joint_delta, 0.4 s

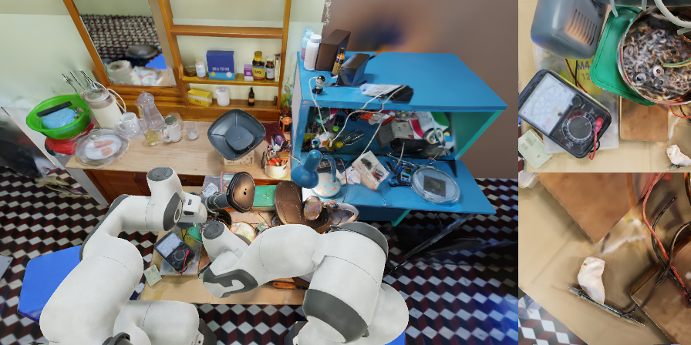R joints 28 -1 30 -150 4 142 57, 210 87 157, -10 -9 -99, 68 -73 0, 46. L joints 0 -37 -1 -159 0 120 45, 325 258 307, -2 1 -100, -1 -100 -1, 78. Camera -112 -23 1149, 63 0 -78, 2 -100 2

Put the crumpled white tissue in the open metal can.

R505541501516470515529499
